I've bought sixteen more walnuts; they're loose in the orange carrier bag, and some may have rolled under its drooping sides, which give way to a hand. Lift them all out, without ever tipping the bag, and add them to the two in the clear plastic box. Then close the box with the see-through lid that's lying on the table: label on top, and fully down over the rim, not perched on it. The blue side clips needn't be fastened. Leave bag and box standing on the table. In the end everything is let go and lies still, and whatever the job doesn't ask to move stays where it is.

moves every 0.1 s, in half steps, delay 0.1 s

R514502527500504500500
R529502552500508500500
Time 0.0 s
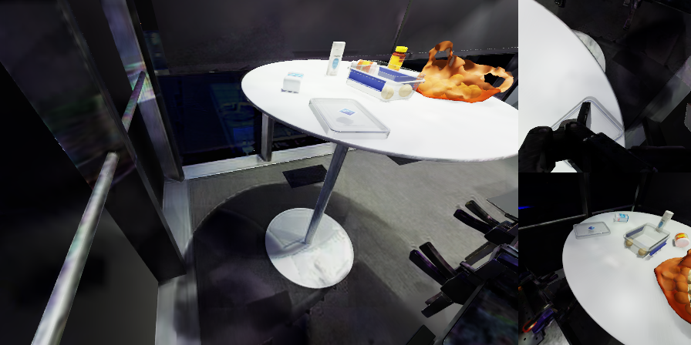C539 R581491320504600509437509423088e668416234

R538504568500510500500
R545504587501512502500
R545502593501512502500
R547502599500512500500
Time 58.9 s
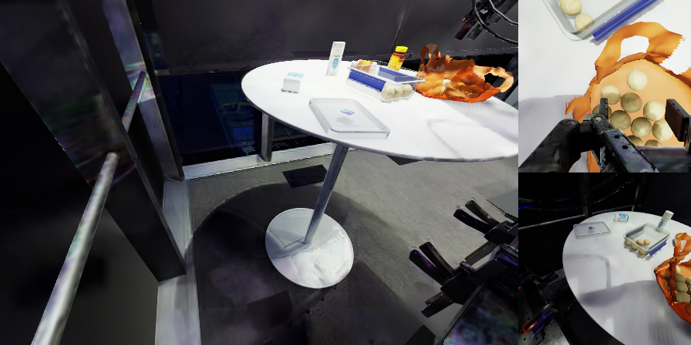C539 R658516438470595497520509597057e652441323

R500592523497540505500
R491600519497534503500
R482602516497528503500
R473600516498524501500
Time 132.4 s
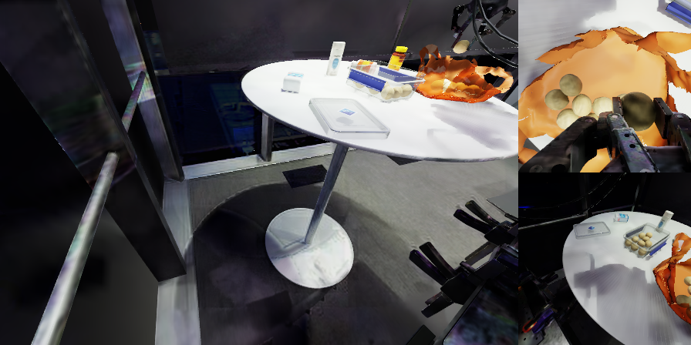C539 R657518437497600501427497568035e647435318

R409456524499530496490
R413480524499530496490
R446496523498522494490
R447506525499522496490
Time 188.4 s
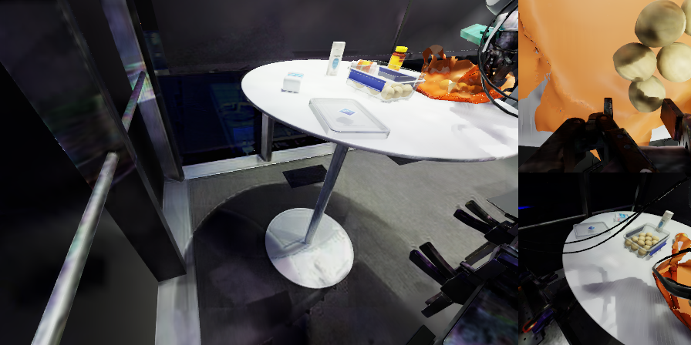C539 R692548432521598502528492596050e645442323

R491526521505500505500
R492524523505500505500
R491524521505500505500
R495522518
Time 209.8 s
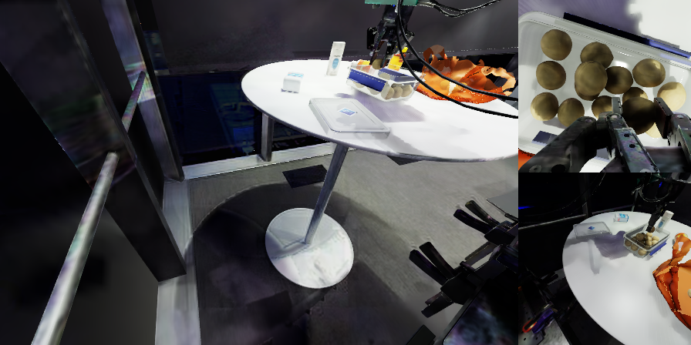C539 R601536441498600499437499578035e628450326

R504550499501508496490
R502544499501508496490
R502540499501508496490
R502536499501508496490
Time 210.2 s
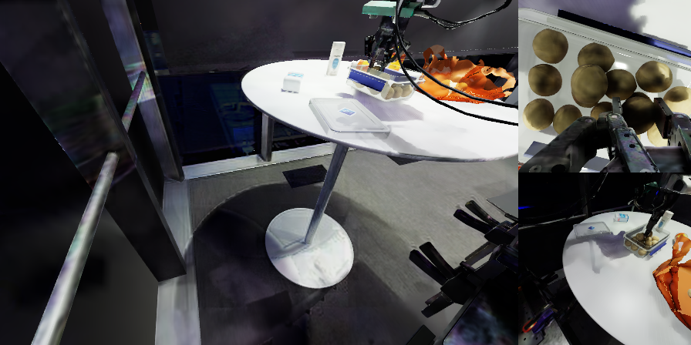C539 R601542441498600500438499578035e628451326

R502534499499506496490
R502534499499506496490
R502538499499506496490
R502538499499506496490
R502536499499506496490
R502536499499506496490
R502536499499506496490
R502536499499506496490
R502536499499506496490
R502536499499506496490
R502536499499506496490
R502498499499508496490
R502462499499508496490
R514430492499522496490
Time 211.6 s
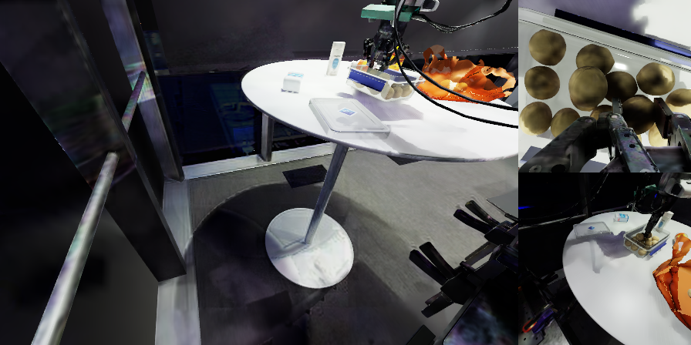C539 R601543441498600500438499578035e628451326

R528402482498536494490
R546438464496544495490
R553484454495546495490
R550524450493540496490
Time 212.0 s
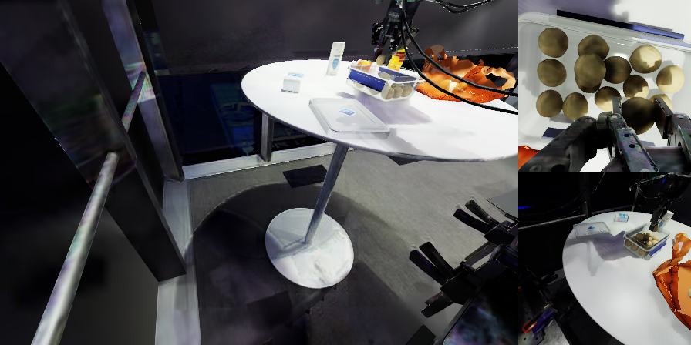C539 R605532442498600502449497586035e629448324

R536552459495528495490
R519558472497520497490
R507554479499514496490
R501544483499510498490
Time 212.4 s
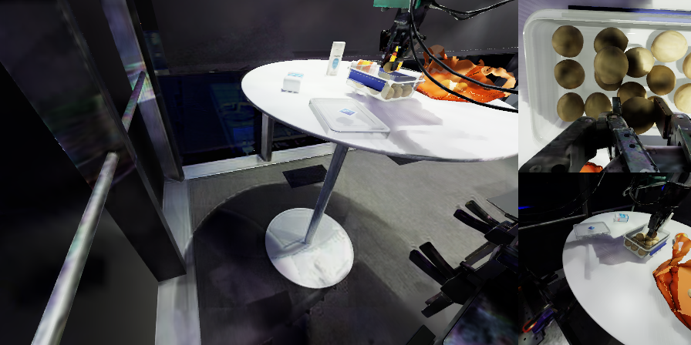C539 R610538438499600500459500591035e630445322

R501536487499508498490
R502530491499508496490
R502528493499508496490
R501528496501508496490
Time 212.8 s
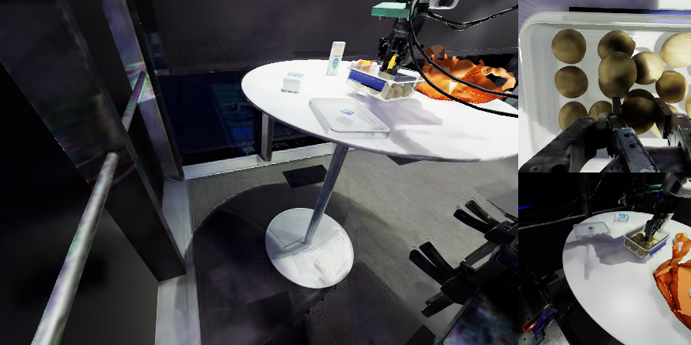C539 R610542436499600500460500592035e629445322

R501532498501508496490
R501532498501506496490
R501530498499506496490
R503528497499506496490
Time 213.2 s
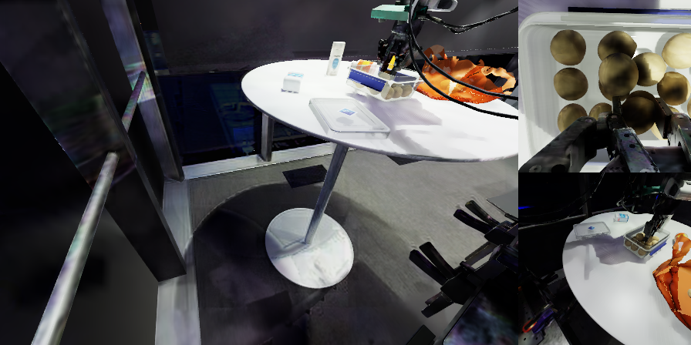C539 R610543436499600500460499592035e629445322

R503528497499506496490
R503528497499506496490
R503528497499506496490
R501528498499506496490
R501528498499506496490
R501528498
R501496498
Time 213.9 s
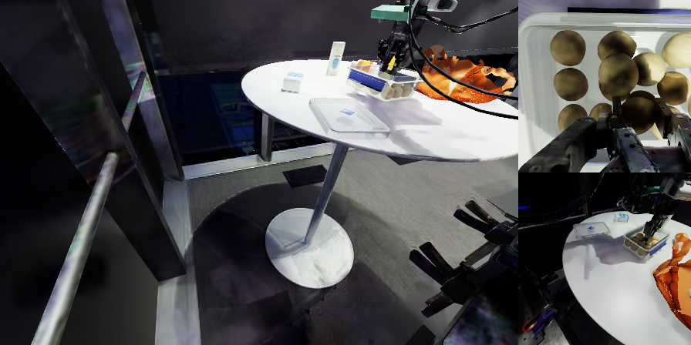C539 R610543436499600500461499592035e629445322

R502464499
R501430510
R499398519
R499438525
R499486527
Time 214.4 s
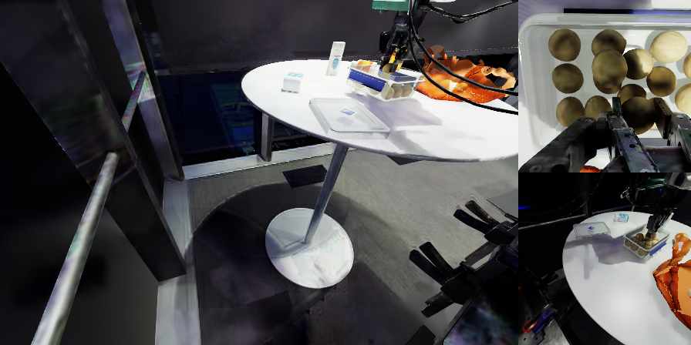C539 R609536439499600501461498592035e629445322

R503532524497504497490
R504558520495504497490
R503560518497504497490
R500548516
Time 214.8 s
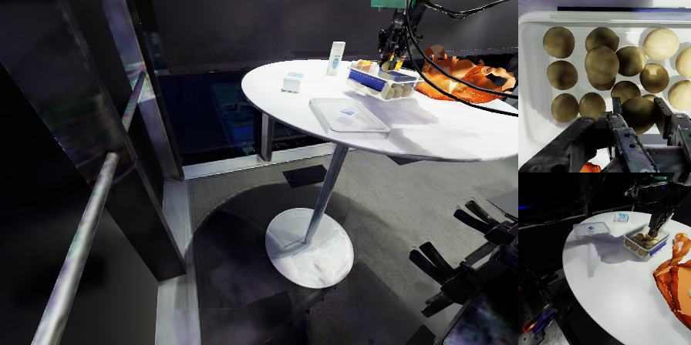C539 R609538440500600500461500592035e629447324

R499534517
R497524513
R497518511
R496524509
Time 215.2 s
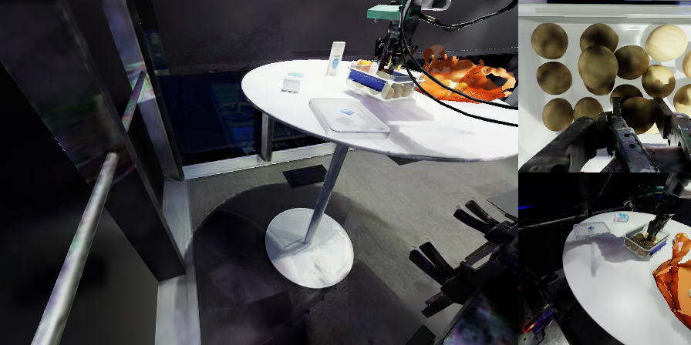C539 R610543441500600500462500592035e628450325

R498530509
R498536507
R497538505
R499538504
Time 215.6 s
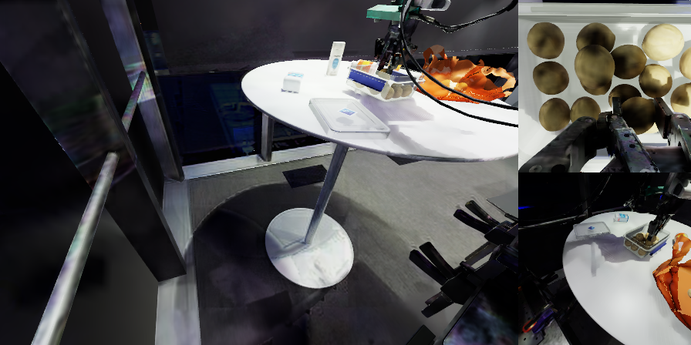C539 R610543442500600501462499592035e628450325

R499536502
R500536500
R500536500
R500536500
R499536498
R499536498
R499536498
R499500498
R499464498
R499446498496486499490
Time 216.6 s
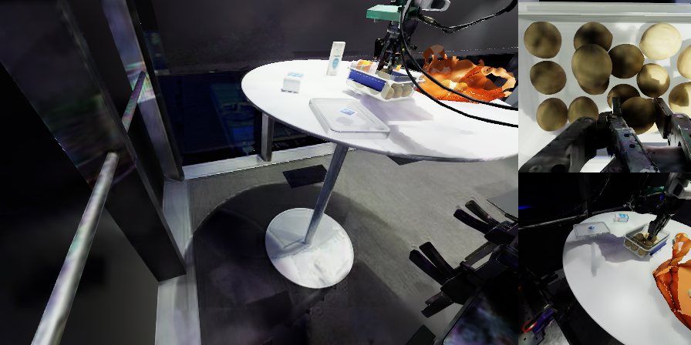C539 R609543442500600502462498592035e628450325

R501432496496472499490
R501430489496460499490
R502436485495454497490
R493452475495450497490
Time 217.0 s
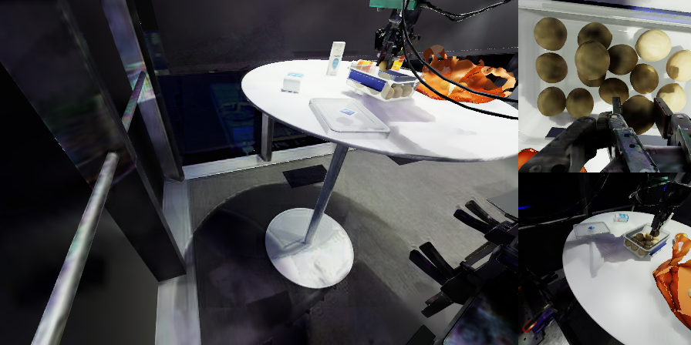C539 R608536443499600502451497587035e629449325

R487466468495448495490
R486494466495448495490
R488516464496448495490
R500534469496462495490
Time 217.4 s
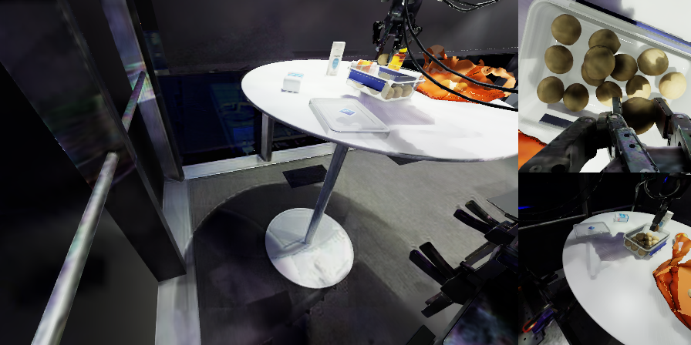C539 R604532441498600501431497572035e629447323

R508540477498476494490
R513536486498486494490
R514530490498492494490
R513524494501494496490
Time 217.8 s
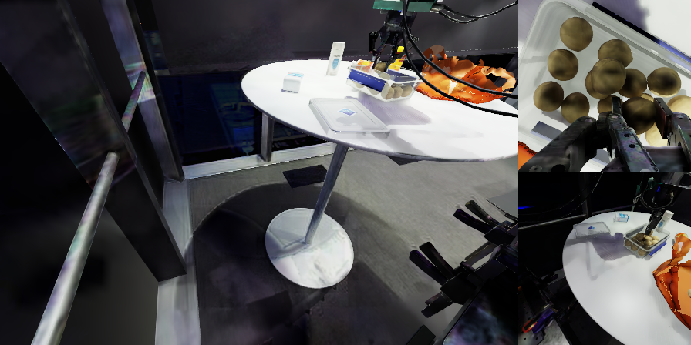C539 R603539438498600500423499564035e628447323

R512522499501494496490
R510522499501494496490
R510522499501496496490
R508522500
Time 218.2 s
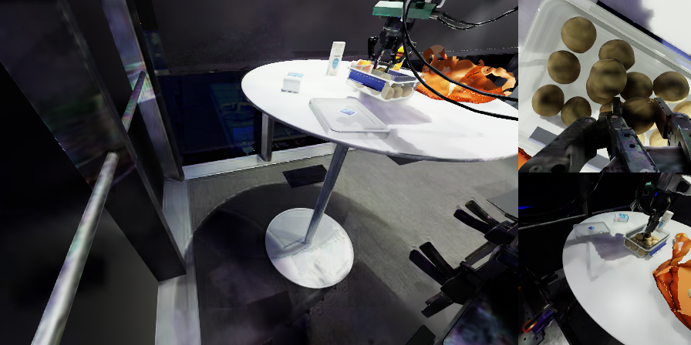C539 R604542437498600500422499563035e628447323

R509520502
R509514502
R508510500
R508510500499496496490
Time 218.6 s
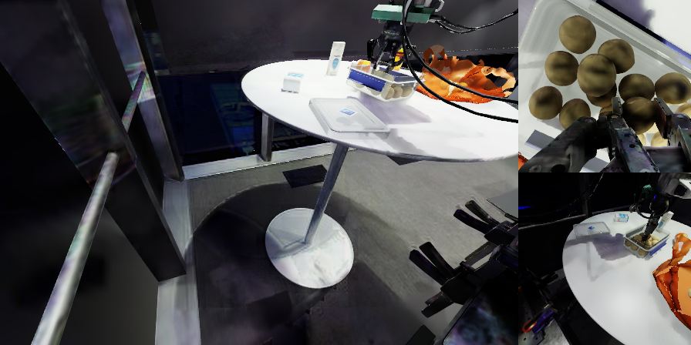C539 R604543438498600500422498563035e628447323

R508510500499496496490
R508510500499496496490
R508510500
R504510499
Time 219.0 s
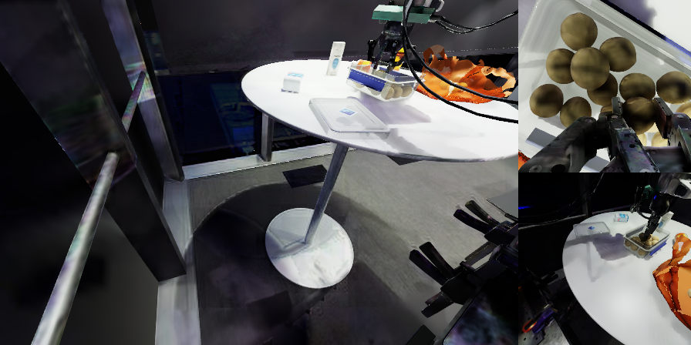C539 R604543438499600500422499562035e629447323

R501508498
R498508499
R498508499
R498508499
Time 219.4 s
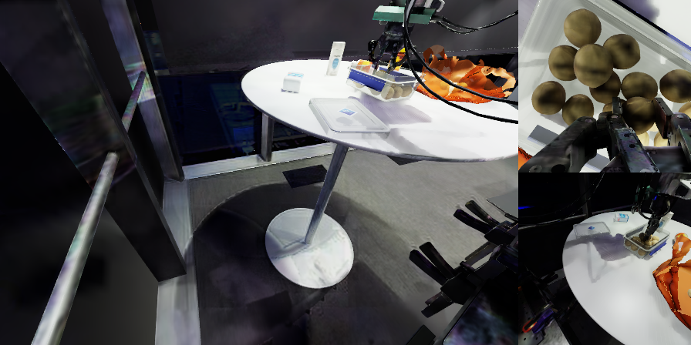C539 R605544438500600500421500562035e629447323

R498476499
R499446498
R513420486
R529396471
R545424454
R552458442
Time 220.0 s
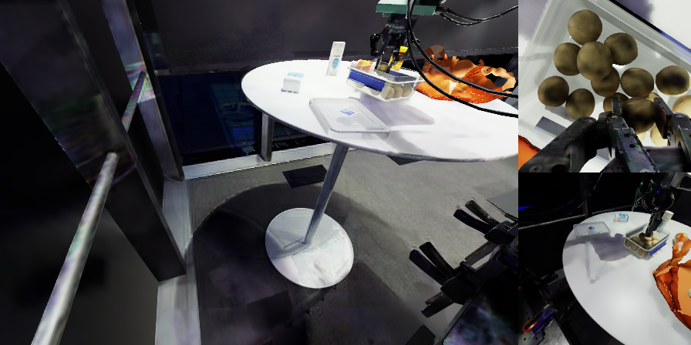C539 R606538438500600501421499561035e630445322

R551492438
R538514452
R524520468
R515516479
